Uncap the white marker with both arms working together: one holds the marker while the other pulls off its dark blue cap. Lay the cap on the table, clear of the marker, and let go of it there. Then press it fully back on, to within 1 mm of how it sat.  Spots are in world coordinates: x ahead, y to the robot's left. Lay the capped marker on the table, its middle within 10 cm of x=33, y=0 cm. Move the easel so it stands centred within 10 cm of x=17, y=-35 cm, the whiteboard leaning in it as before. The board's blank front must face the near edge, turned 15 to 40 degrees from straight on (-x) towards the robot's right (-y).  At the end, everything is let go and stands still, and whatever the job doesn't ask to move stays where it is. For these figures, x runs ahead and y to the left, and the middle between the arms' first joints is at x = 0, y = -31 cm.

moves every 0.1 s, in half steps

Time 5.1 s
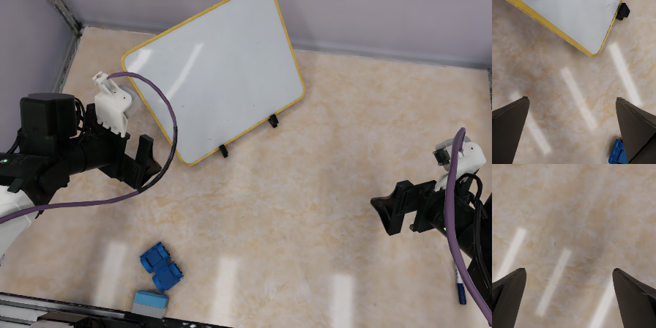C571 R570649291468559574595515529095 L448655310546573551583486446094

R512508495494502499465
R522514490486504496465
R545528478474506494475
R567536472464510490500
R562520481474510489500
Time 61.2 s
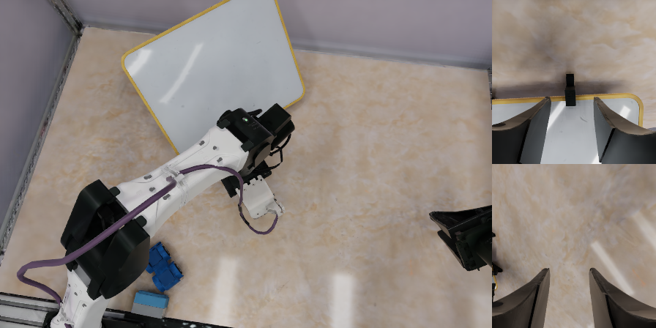C571 R594660279500576565550557435045 L489679317487598512416496446046

L488542523
L490538517
L489534514
L488530512
L486528512
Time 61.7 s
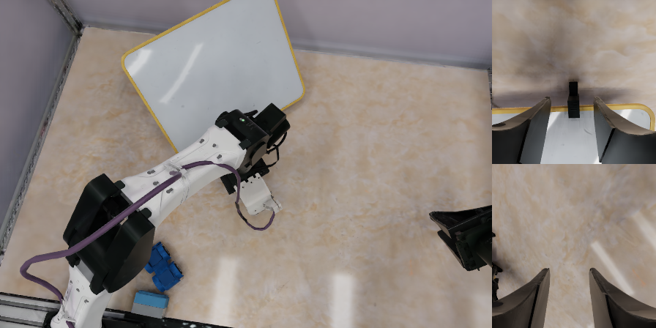C571 R594660279500576565550557435045 L489683319488598513415497447046

L484528511
L484530511
L484530511
L486524508
L486520504
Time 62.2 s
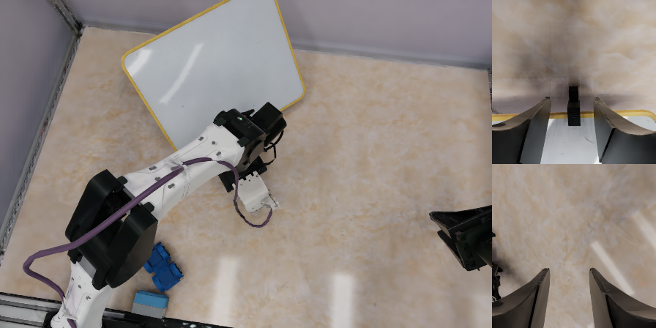C571 R594660279500576565550557435045 L488685321488598513416497447046

L487514502
L488514500
L488512500
L488512500
L490510501
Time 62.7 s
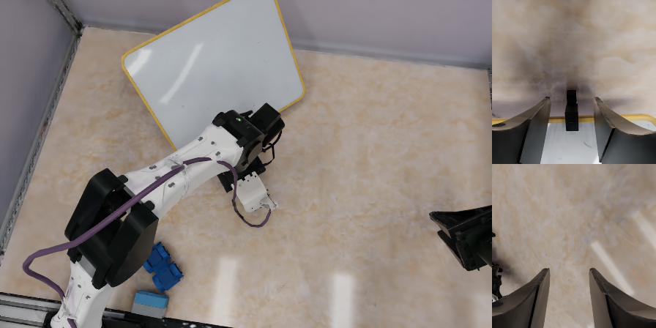C571 R594660279500576565550557435045 L487687321488598513416497446046

L495504501
hold
L503498499
L504498498
L504498498
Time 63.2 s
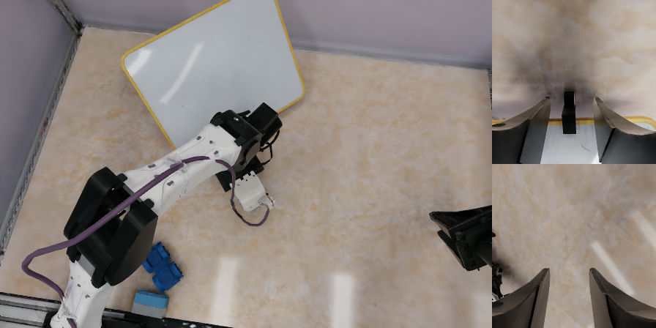C571 R594660279500576565550557435045 L486688322488598513416497446046

L504498498
L504498498
L504498498
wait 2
L500498500501500498460
L500496500501500498460
L500496500501500498467
L499496497500500500487
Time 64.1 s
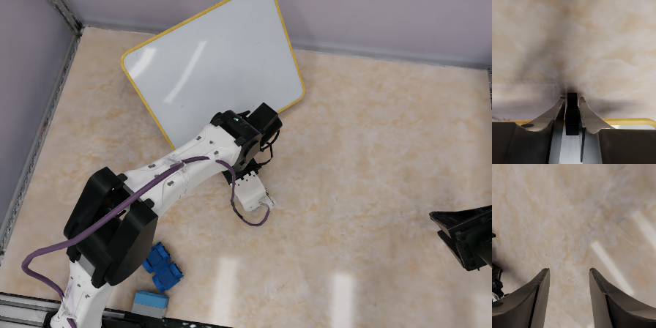C571 R594660279500576565550557435045 L486688322489598513416498446014

L498496499500500500487
L498496499500500500487
L501496491
L505496484
L514496464500504500490
L523496446
L535496421499508502490
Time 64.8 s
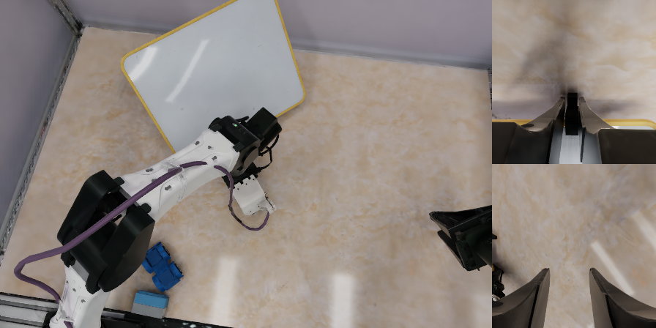C571 R594660279500576565550557435045 L487688319490598514416499446013

L544496405498510503490
L541496415498510503490
L540496417499508502490
L535496416499506502490
L530496422
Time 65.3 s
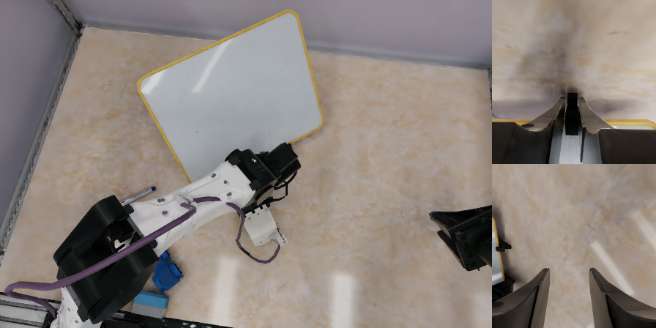C571 R594660279500576565550557435045 L494688303490598515413499452013

L530496413499506502490
L531496409499506502490
L525496415499506502490
L524494412499506502490
L523496409499506502490
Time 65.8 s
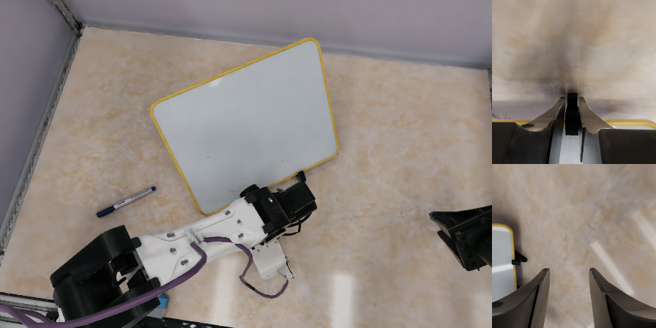C571 R594660279500576565550557435045 L500688288491598515410499456013

L518496418
L517494412499504502490
L514496409499506502490
L509494415
L507494409499506502490
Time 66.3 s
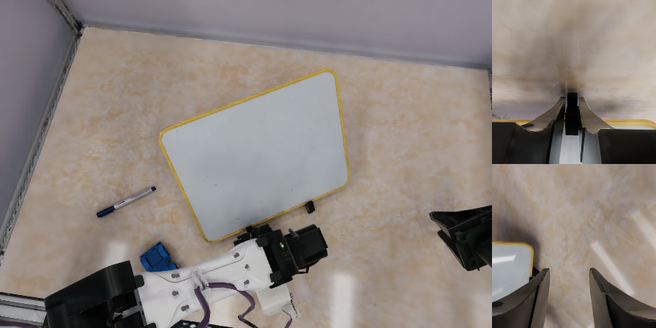C571 R594660279500576565550557435045 L503687272492598516408498461013

L508494407
L504496414499504502490
L505496410499504502490
L502494413
L502494418499502502490
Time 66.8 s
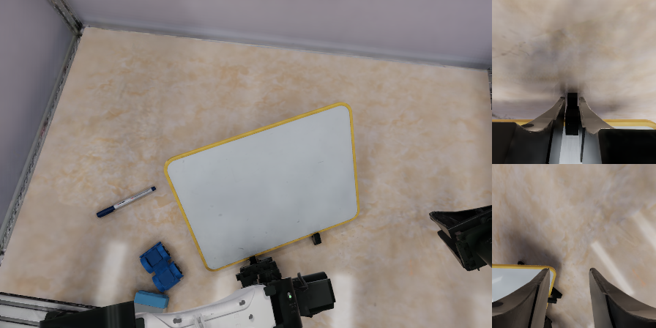C571 R594660279500576565550557435045 L505687257492598516406498466013

L501494440
L498494448499500502490
L496494456
L496494456501500503490
L496492456
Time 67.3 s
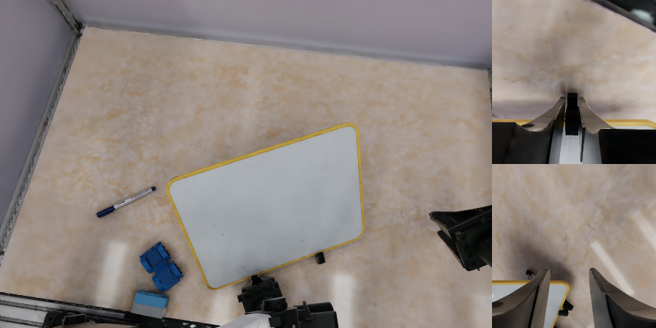C571 R594660279500576565550557435045 L506687248493598516405499467013

L496492463
L495492469
L493492473501500503490
L495492474
L496492472
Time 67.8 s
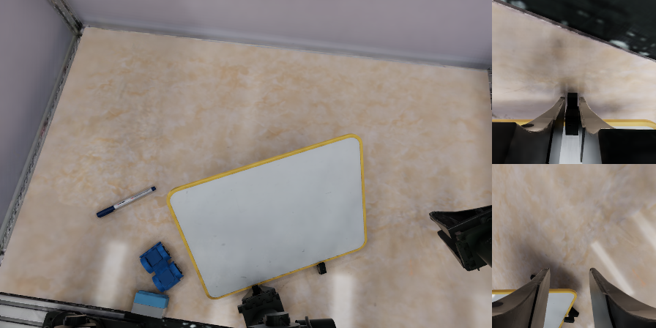C571 R594660279500576565550557435045 L506687244493598516405499468013

L495492476
L495492481
L495492488
L496492491
L496494491
L496494491
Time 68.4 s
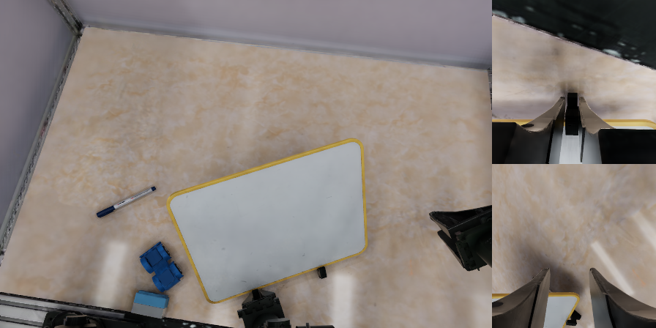C571 R594660279500576565550557435045 L506687242493598516405499468013

L495494492
L496494495
L497494498
L499494502
L499496502
